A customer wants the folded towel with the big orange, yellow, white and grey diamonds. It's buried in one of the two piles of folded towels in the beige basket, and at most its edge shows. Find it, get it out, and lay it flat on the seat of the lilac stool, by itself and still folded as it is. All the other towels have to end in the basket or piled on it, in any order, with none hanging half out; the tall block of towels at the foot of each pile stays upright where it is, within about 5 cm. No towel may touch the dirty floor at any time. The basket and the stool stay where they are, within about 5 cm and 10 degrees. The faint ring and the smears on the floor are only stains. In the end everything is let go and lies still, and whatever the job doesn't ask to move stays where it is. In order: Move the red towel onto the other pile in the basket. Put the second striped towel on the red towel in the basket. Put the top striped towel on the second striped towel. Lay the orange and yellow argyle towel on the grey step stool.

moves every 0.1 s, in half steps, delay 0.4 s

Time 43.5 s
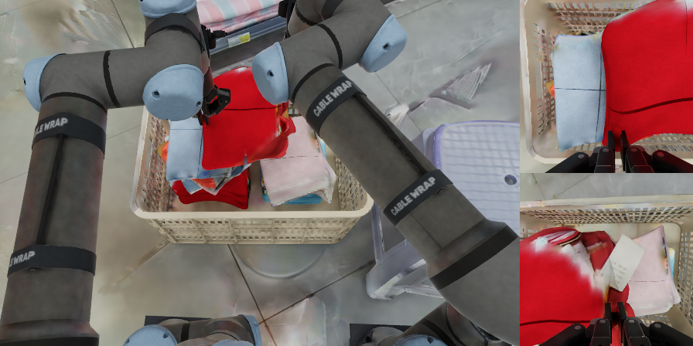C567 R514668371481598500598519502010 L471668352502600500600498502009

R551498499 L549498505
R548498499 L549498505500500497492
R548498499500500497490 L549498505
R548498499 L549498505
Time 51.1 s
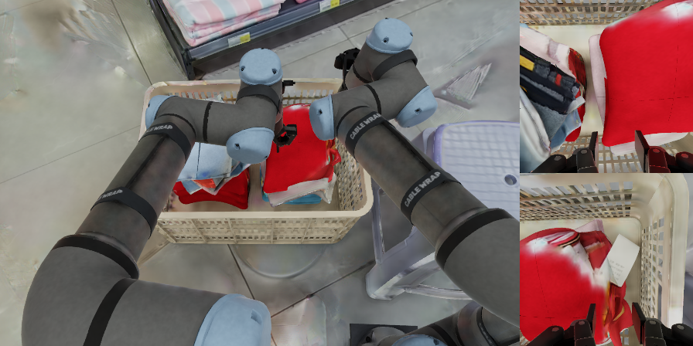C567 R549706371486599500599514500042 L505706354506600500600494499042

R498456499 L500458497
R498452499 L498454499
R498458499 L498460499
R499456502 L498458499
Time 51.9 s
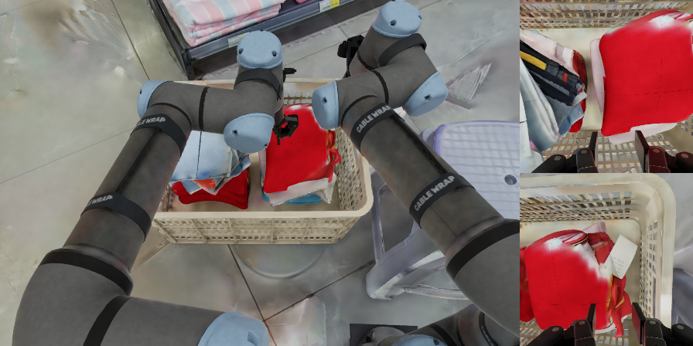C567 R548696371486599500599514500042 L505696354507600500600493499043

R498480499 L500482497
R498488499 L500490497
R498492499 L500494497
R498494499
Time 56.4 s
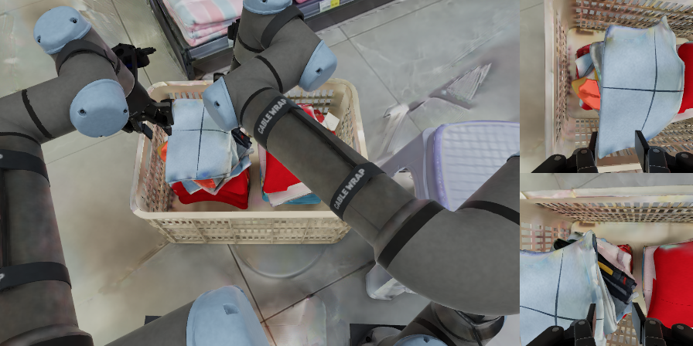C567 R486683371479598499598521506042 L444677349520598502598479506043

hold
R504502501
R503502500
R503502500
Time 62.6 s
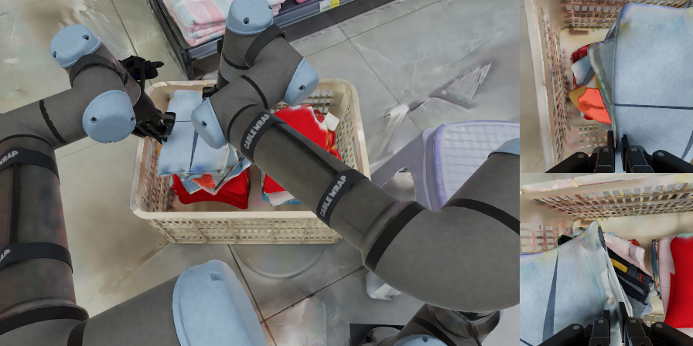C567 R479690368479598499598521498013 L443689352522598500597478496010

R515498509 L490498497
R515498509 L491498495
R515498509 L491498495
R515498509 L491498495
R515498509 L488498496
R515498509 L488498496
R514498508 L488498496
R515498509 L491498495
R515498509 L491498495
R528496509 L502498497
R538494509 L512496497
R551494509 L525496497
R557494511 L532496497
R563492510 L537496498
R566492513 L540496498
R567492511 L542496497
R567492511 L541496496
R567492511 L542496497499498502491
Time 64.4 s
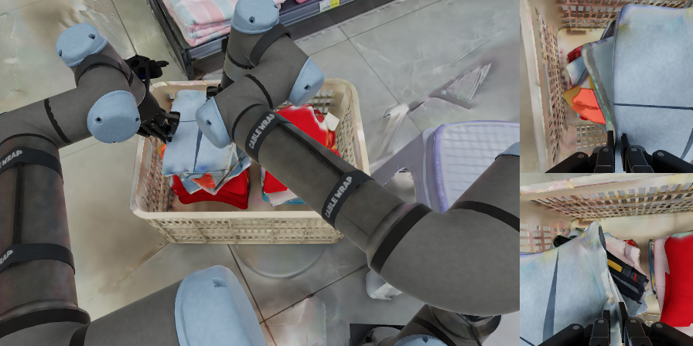C567 R483690368479598499598521498013 L447689352522598500598478496010

R569494512 L542496497
R569494512501500498490 L542496497
R567494511 L542496497
R569494512 L542498497
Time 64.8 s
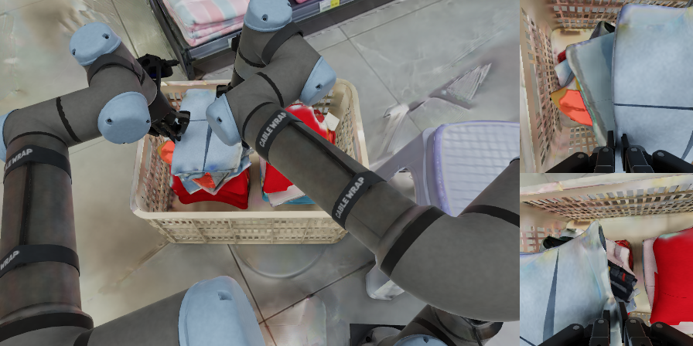C567 R488689368479598499598521498013 L453688352522598500598478496010

R569496512 L542498497
R569496512 L544498499
R567496511 L542498497
R567498511 L542500497
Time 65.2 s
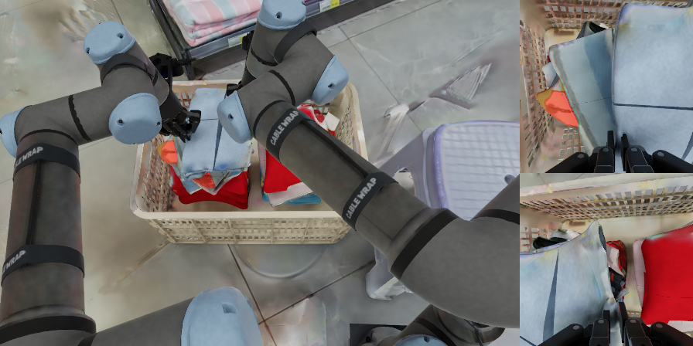C567 R494688369479598499598521498013 L458688352522598500598478497010

R569498512 L542500497
R569498512 L544500499499498502491
R567498511 L542502497
R567498511 L542502497
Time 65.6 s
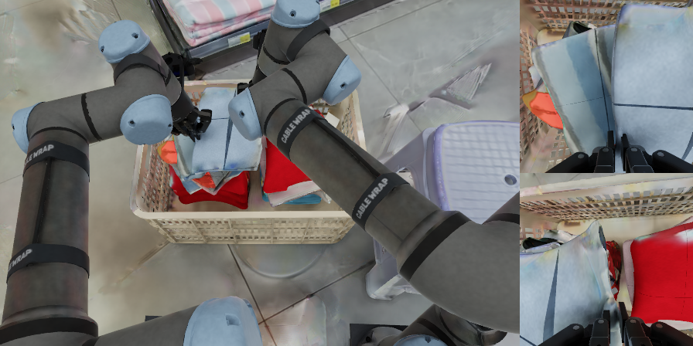C567 R500688369479598499598521499013 L464687352522598500598478497010

R569498512 L542502497
R569498512 L544500499
R567498511501500498490 L541500499
R569498512 L541500499
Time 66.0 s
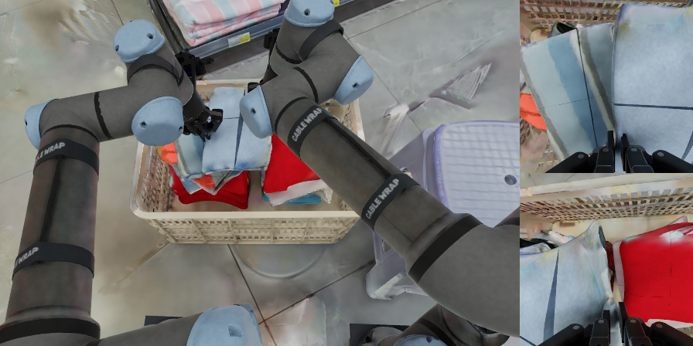C567 R506688369479598499598521499013 L470687353522598500598479497010

R569498512 L543500500
R569498512 L544500499
R567498511 L541500499
R569498512 L542500497499498502491
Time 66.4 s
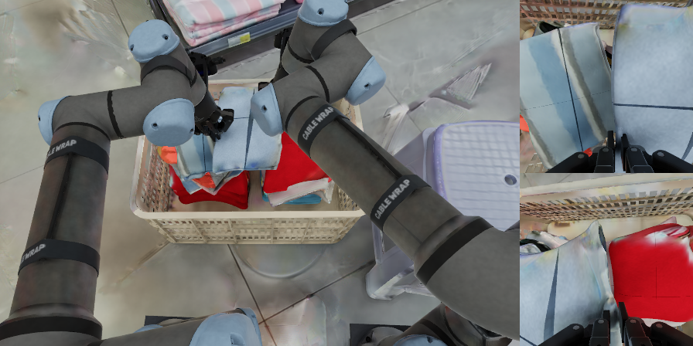C567 R511688369479598499598521499013 L475687353521598500598479498010

R569498512 L542500497
R569498512 L542502497
R567498511 L541502499
R569498512 L541502499
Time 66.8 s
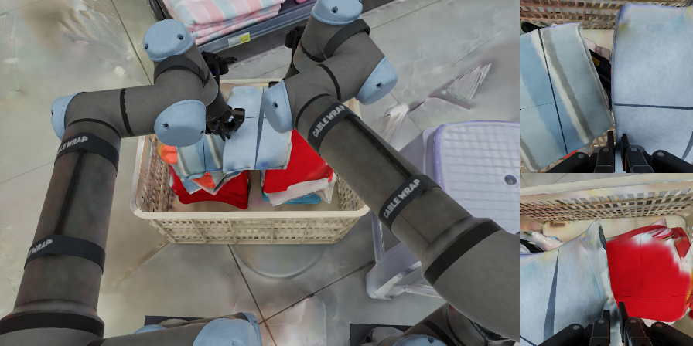C567 R516688370479598499598521499013 L481687353522598500598478498010

R569498512 L543502500
R569498512 L544502499
R569498512 L542502497
R570498514 L542500497
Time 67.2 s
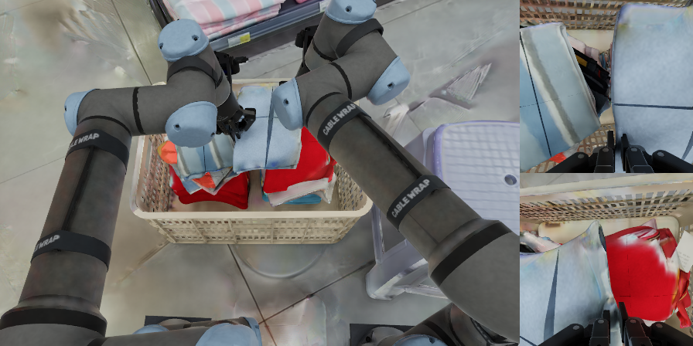C567 R522688370479598499598521499013 L487687353522598500598478498010

R569498512503500500490 L542500497499498502491
R569498512 L542502497
R569498512 L541502499
R569502512 L541504499
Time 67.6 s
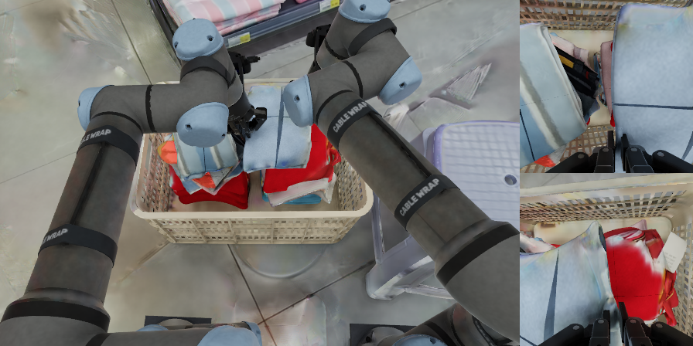C567 R528688370479598499598521499013 L492687353522598500598478498010

R567504511 L541508499
R567506511 L541510496
R566508513 L540510498
R561516512 L534520498
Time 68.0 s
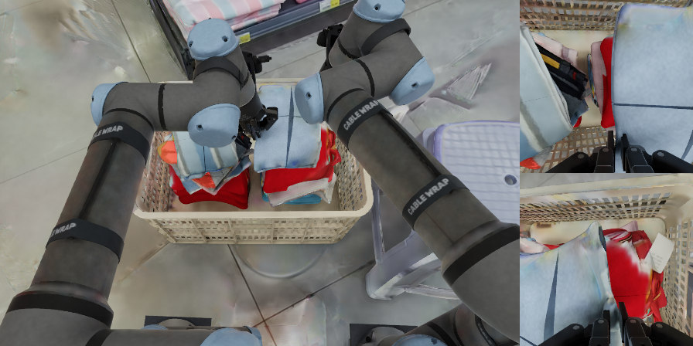C567 R534688370479598499598521500013 L498687353522598501598478498010

R557524511 L530528498
R553530510 L527534498
R550532511 L522536497
R541540512 L515542497
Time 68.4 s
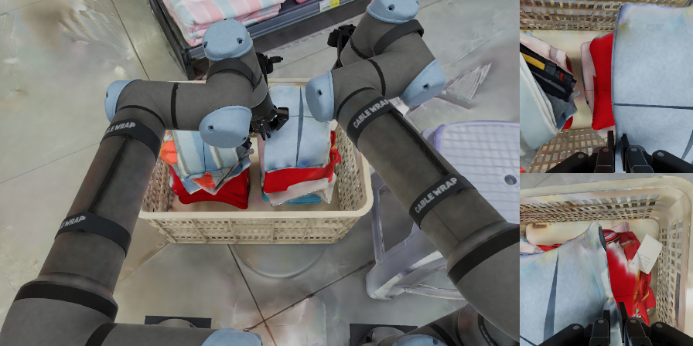C567 R540689371479598499598521500013 L505688353522598501598478499010

R533544510 L508546496
R528546509 L502550494
R525546509 L498550496
R521548509 L496552495
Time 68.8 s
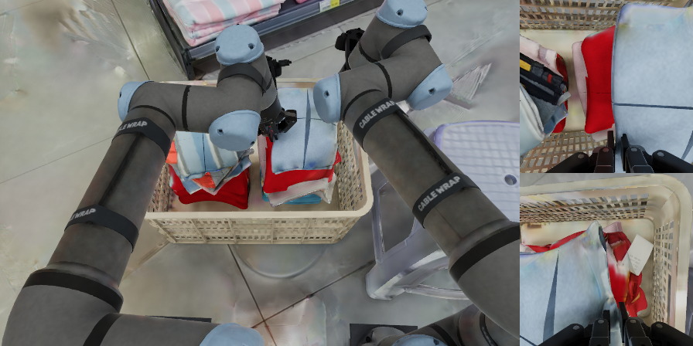C567 R544692371478598499598522500013 L508691354522598501598478498010

R520548507 L494552495
R518550509 L492554494
R517546508 L490548493
R517542508 L490544493
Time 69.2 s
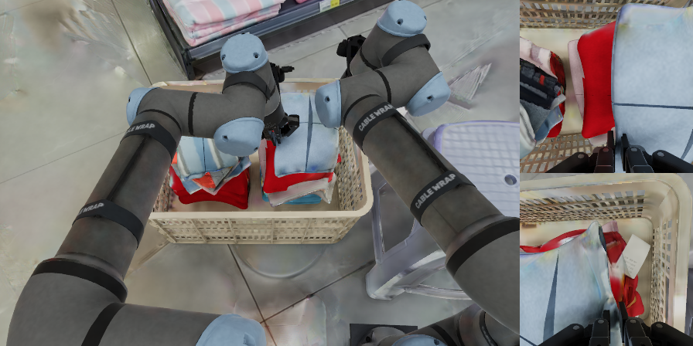C567 R545698371478598499598522500013 L510697354522598501598478498010

R517538508 L490542493
R517528508 L490532493
R517518508 L489522494
R515512507500500497514 L489514494499498502514
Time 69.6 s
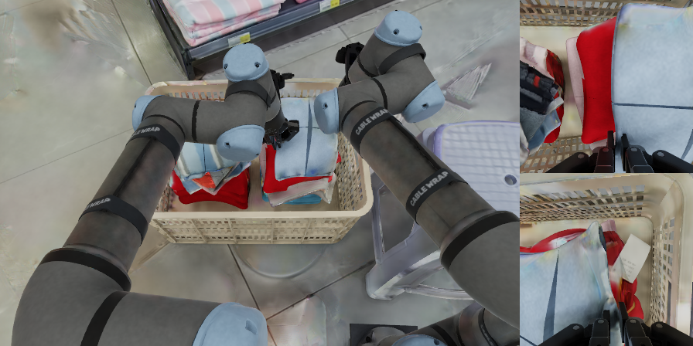C567 R546703371478598499598522500013 L510703354522598501598478499010

R515506507500500497509 L489510494499498502513
R515502507501500498509 L489508494496498502513
R515500507501502498509 L489506494496498502513
R506500505500500500508 L495502496498498499505
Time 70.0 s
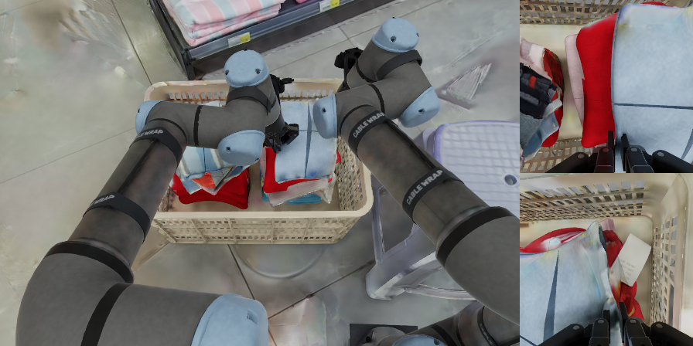C567 R546706371478598499598522500013 L510706354522598501598478499010

R504500505 L497500498
R502500504
hold
hold
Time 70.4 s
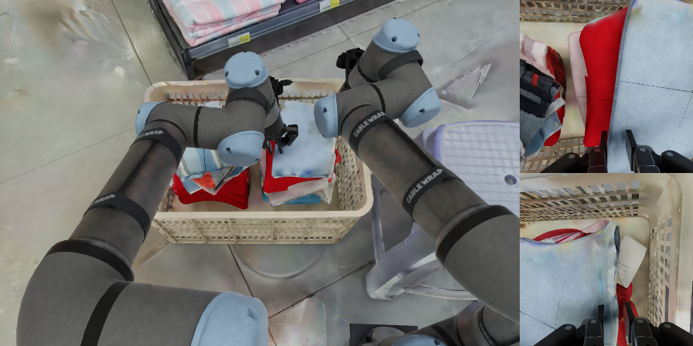C567 R547707372480598499598520500023 L509707354521598500598479500023

hold
hold
hold
hold
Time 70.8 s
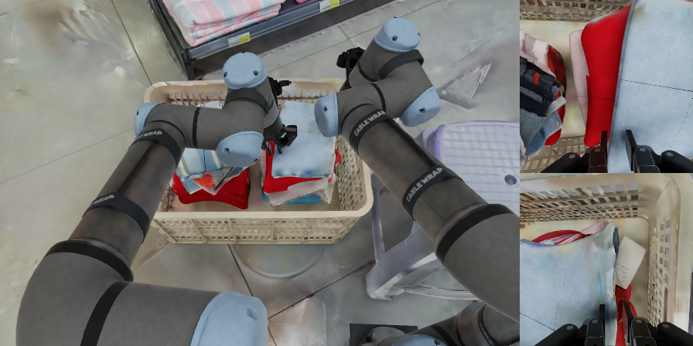C567 R548707372480598499598520500022 L509707353521598500598479500022

R500488500 L500488500
R500476500 L498476499
R500464500 L498464499
R500458500 L500460500
R500454500502500501520 L500458500500500503520
R498452499502500501520 L500456500500500503520
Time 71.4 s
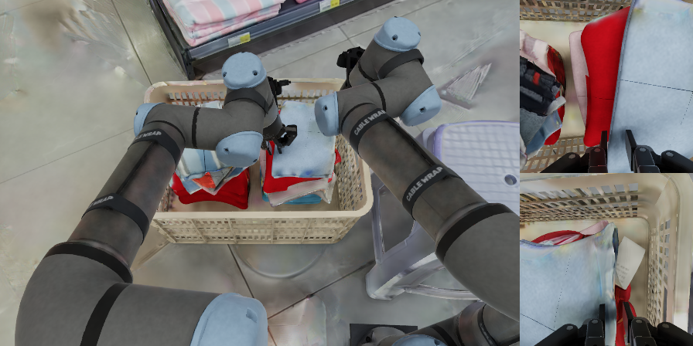C567 R548707372480598499598520500022 L509706353521598500598479500022

R498450499502500501520 L500454500500500503520
R498452499501500498520 L500456500500502500520
R500452500501500498511 L500454500500502500507
R500452500 L500454500
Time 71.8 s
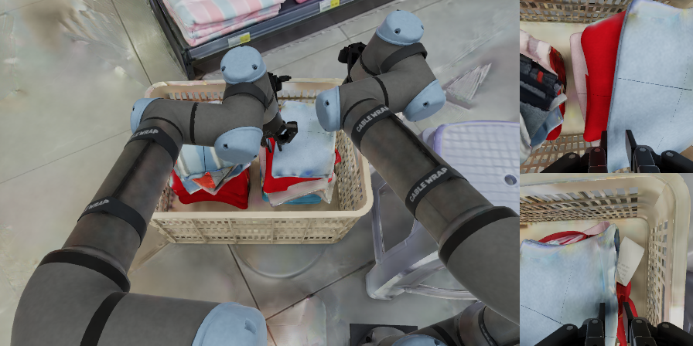C567 R548703372480598499598520500022 L509702353521598500598479500022

R500450500 L500452503
R500452500 L500456503
R500464500 L499466502
R498474499 L500478500
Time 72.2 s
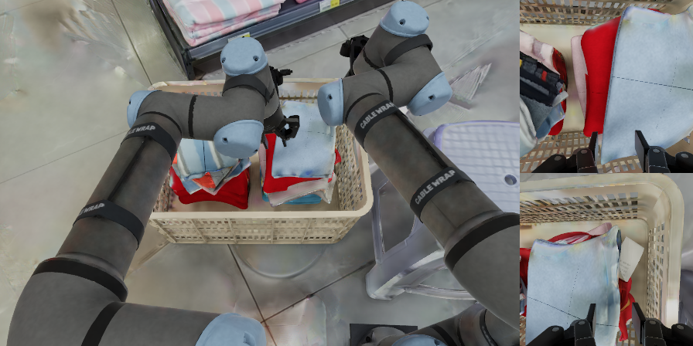C567 R548697372480598499598520500042 L509696353521598500598479500042

R498484499 L500486500
R498490499 L500492500
R500494500 L500496500
R500496500
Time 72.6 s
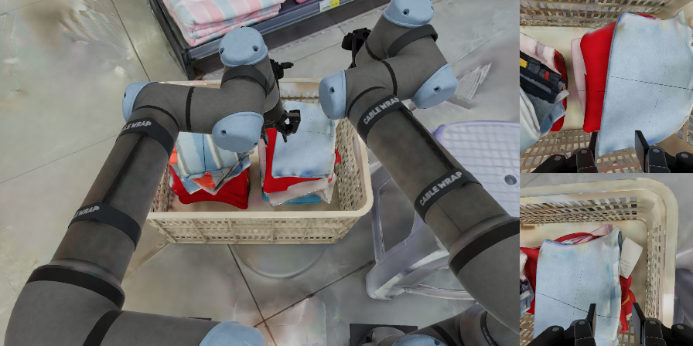C567 R548692372480598499598520500042 L509691353521598500598479500043

hold
hold
hold
hold
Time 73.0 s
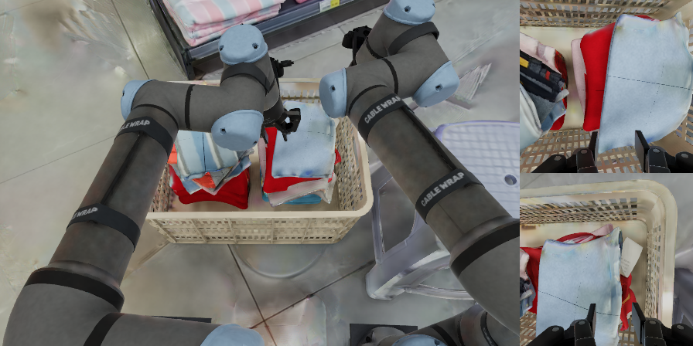C567 R548691372480598499598520500042 L509691353521598500598479500043

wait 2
L480500503500496500500
L430498509500488503500
L357494512500478503500
L282494504499466504500
L225494488499458504500
L273496484499464504500
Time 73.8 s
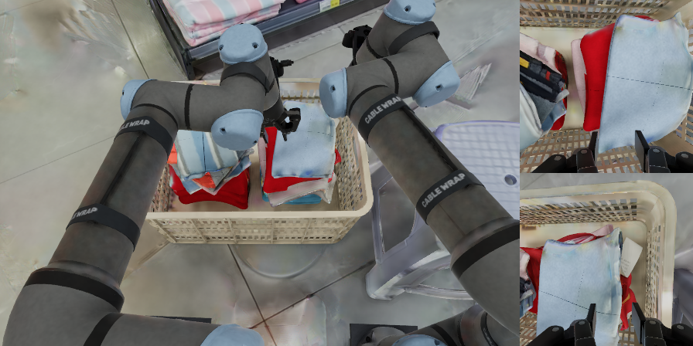C567 R548690372480598500598520500042 L508690353521598500598479500043

L260498464499462504500
L271500447499462504500
L282500439498462503500
L321502441499468502500
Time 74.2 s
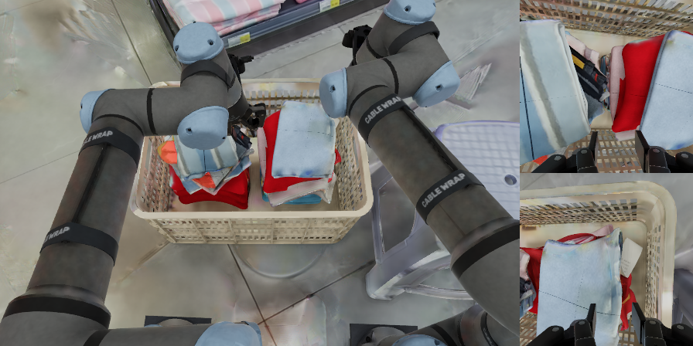C567 R548690372480598500598520500042 L481689354519598503597481514043

L379502455499478502500
L428502470499486502500
L463502482500492500500
L483502489
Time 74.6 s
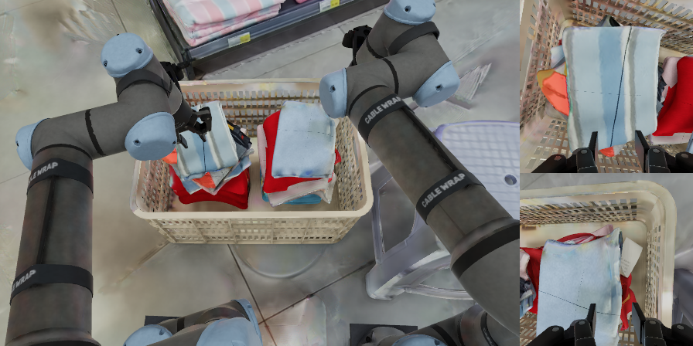C567 R548691372480598500598520500042 L455689349517598506594482529043

L494502495
L497502498
hold
hold
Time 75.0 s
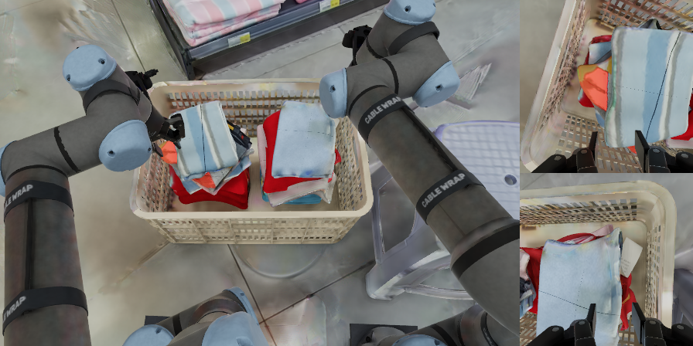C567 R548691372480598500598520500042 L446689345516598506592483534043

R463500512500494500500
R365500535500480500500
R233502552500460497500
R251502546501462498500
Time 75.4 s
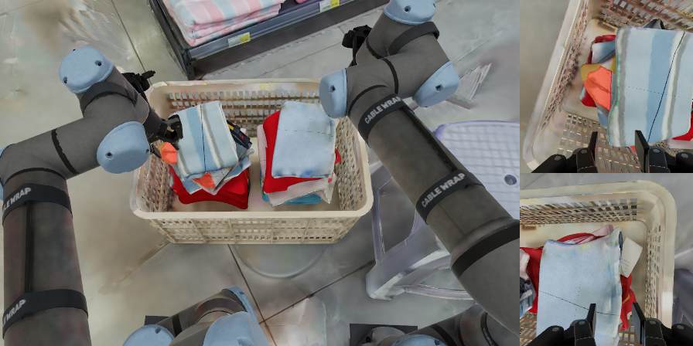C567 R548691372480598499598520500042 L446689345516598507592482535043

R302502532501470498500
R243508517502462497500
R300508508501472498500
R234514492501464496500
R293512490501472496500
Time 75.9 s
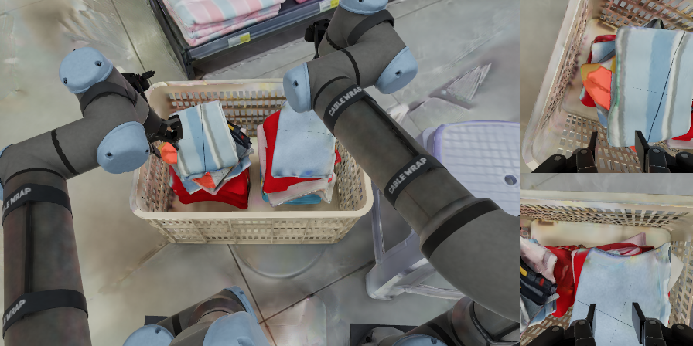C567 R522691378481598497597520514042 L446689345516598507592482535043

R305512481502474497500
R367508483501482498500
R413506489501488498500
R450502492500494500500
